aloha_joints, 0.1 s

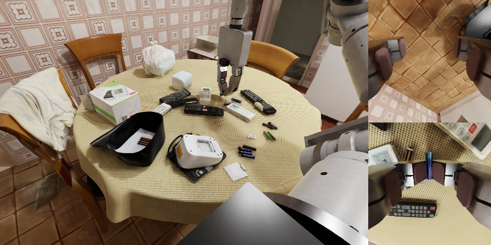R joints 33 48 131 37 -56 95 -90, 509 -646 35, -1 -1 -100, 96 -28 -1, 17. L joints -149 -74 112 -107 -69 149 -22, 439 433 -68, -8 -3 -100, -67 -74 7, 102. Torso joints 24. Base. Head -38 39. Camera 44 -36 451, 62 -48 -63, -61 -79 0
[-2.592, -1.292, 1.962, -1.863, -1.206, 2.596, -0.381, 1.00, 0.575, 0.837, 2.278, 0.644, -0.978, 1.665, -1.576, 0.17, 0.024, 0.000, 0.000, 0.000, -0.657, 0.676]

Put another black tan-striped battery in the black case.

[-2.592, -1.292, 1.962, -1.863, -1.206, 2.596, -0.381, 1.00, 0.575, 0.843, 2.278, 0.640, -0.978, 1.667, -1.576, 0.16, 0.024, 0.000, 0.000, 0.000, -0.655, 0.676]
